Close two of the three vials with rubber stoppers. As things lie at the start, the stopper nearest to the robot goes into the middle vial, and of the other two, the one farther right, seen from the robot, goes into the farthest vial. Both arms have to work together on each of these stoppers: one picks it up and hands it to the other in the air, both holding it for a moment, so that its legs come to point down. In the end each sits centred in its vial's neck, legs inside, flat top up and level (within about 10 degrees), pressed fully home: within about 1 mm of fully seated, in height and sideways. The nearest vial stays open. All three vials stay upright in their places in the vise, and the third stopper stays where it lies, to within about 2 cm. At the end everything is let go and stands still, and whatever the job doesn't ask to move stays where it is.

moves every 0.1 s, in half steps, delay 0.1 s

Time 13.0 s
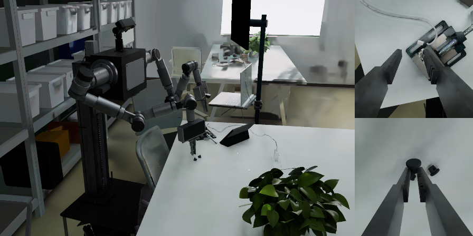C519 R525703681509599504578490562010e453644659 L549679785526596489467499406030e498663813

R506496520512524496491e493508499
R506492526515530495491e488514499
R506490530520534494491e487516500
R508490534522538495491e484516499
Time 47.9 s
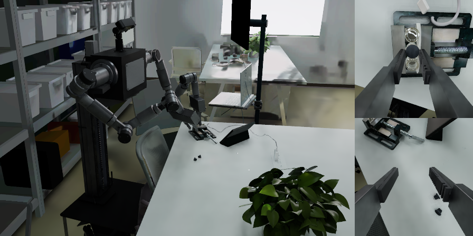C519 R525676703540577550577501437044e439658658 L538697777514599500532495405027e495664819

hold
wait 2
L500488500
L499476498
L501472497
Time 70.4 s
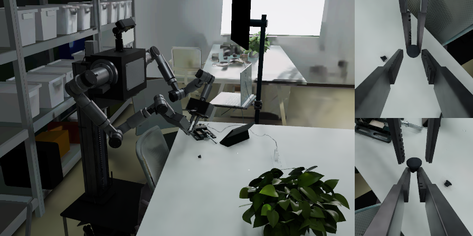C519 R517684704548577542565500424009e426665659 L519680705461585463433502575026e509645780

hold
hold
hold
hold
hold
L501502502
L502502504
L502502504
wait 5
L501500502500500500473
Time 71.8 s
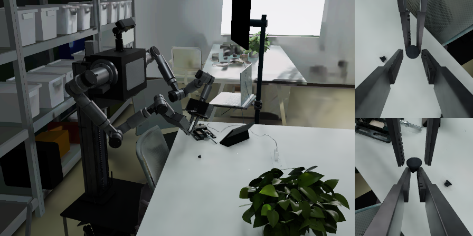C519 R517684704548577542565500424009e426665659 L519680705461585463434502575026e509646780

L500500500499500498473
L500500500502500499482
L500500500500500500483
L500500500500500500483
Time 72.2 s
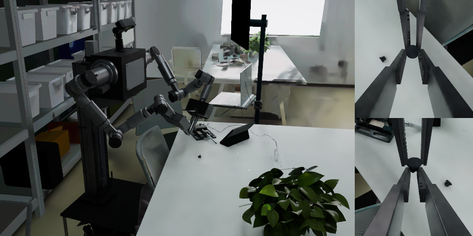C519 R517684704548577541565500424009e426665659 L519680705461585463434502575017e509646780

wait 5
R500500500500500500520
R500500500500500500520
R500500500500500500513
hold
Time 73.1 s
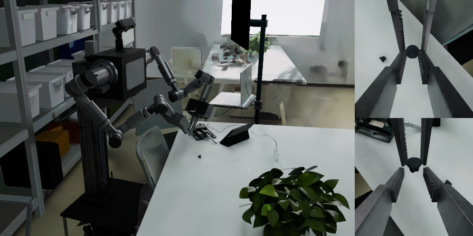C519 R517684704548577541565500424028e426665659 L519680705462585463434502575017e509646780

hold
hold
hold
R495490494500500500516
R488482490500500500516
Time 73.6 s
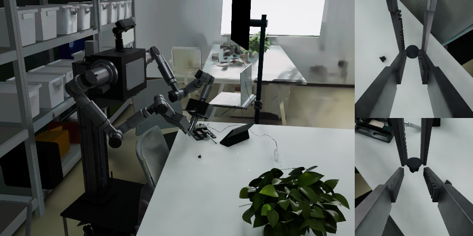C519 R517683703548577541565500424036e426665659 L519680705462585463434502575017e509646780

R486480487500500500508
R491486491
R492486493
R488482490
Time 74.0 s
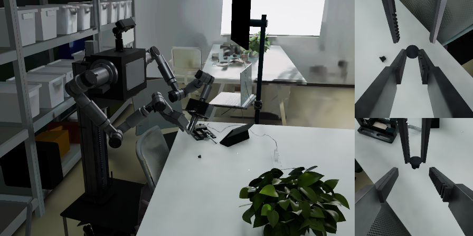C519 R514679702548577542565500424044e426665659 L519680705461585463434502575017e509646780

R487478488
R491486491
R498496496
hold
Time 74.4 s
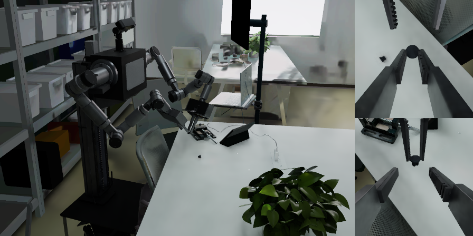C519 R513676700548577542565500424044e427665658 L519680705461585463434502575017e509646780

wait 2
L501500502e499502503
L505502504503494501490e499504503
L506504508505490502490e498504505
L509506513507486501490e499506507
L513506520510480502490e498508510
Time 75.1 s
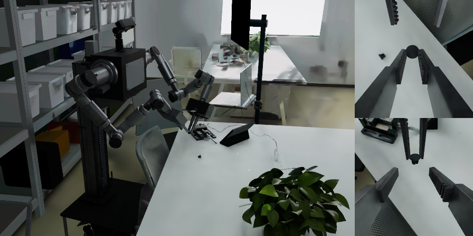C519 R513676700548577542565500424044e427665658 L520681706463586464429499570017e509646781

L514508524513476503490e499508512
L518510527515472503490e499506512
L521510532516468505490e500508513
L523512536516464505490e499510516
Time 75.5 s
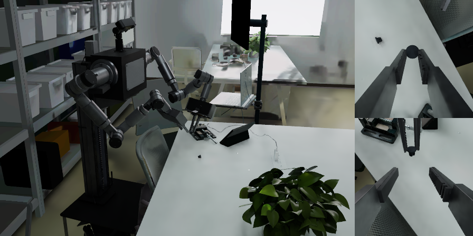C519 R513676700548577542565500424044e427665658 L524683712468589466416490553017e509648784

L522512538518462504490e497510517
L524512542520458503490e497510517
L525512545520454503490e498512519
L524512548519452506490e497512520
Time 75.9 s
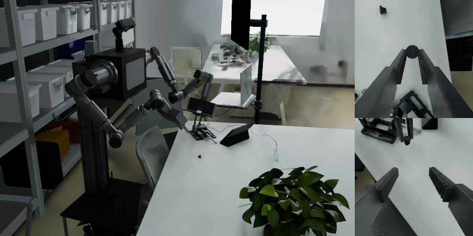C519 R513676700548577542565500424044e427665658 L529685721475592470404482522017e508650787

L526510552519450506490e497512521
L525510554520446503490e497512521
L525510554519444502490e496512522
L525508557519444502490e496512522
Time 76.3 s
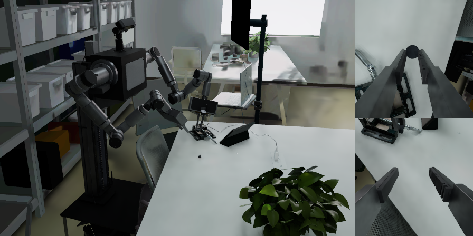C519 R513676700548577542565500424044e427665658 L534687732484595475405478479017e508652792

L523506558517444503490e497510524
L521506559517442503490e497510524
L522506561516440501490e494510523
L519502560513440500490e494512523
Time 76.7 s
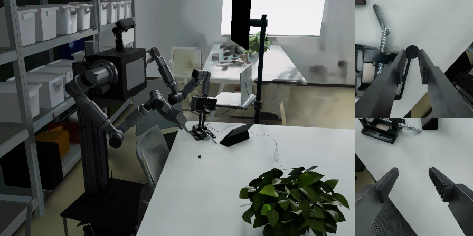C519 R513676700548577542565500424044e427665658 L539688744492598481424482437017e507655797

L517502559513442498490e494510523
L517502559513444498490e496508522
L516500557511444499490e496508522
L512498554508444498490e496508522
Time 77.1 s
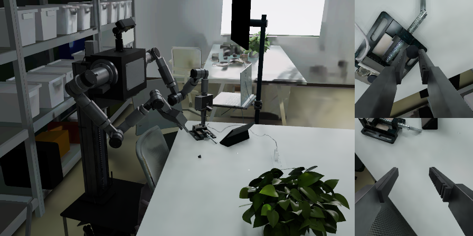C519 R513676700548577542565500424044e427665658 L542689756499599488458489410017e505657801

L511498553507448496490e495508521
L510498551507452496490e494506519
L507496548507452496490e496506518
L505496545507456496490e497504517
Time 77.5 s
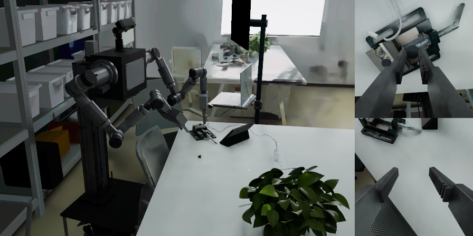C519 R513676700548577542565500424044e427665658 L544688767505600494496494400017e504658805

L505496540504462495490e497504515
L505496536503464496490e496504513
L505496531503468496490e497504513
L502496526503474496490e496502511
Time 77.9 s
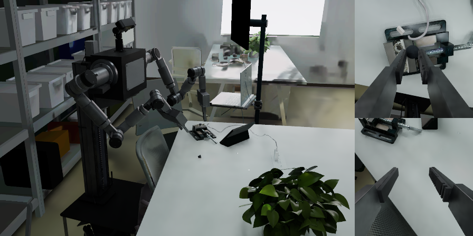C519 R513676700548577542565500424044e427665658 L545687774509600498522496403017e504659808

L501498520501480497490e497502508
L501498515501486497490e498502505
L500498509502492499490e499500503
Le501500502
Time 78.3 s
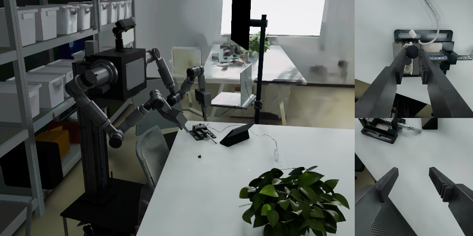C519 R513676700548577542565500424044e427665658 L545686778511599500533497406017e503659809

hold
hold
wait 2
L501506502
L501510502
